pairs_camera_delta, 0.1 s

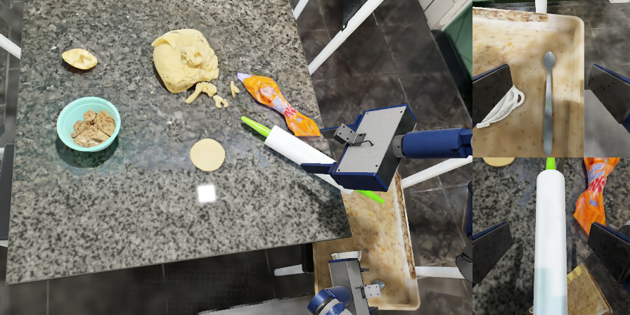R 170 -15 701, -56 2 83, 51 -78 37, 84. L 340 341 883, 60 21 77, 11 93 -34, 85. Camera 695, 13 -36 -92

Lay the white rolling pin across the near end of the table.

R: grip=-1 | L: grip=+1
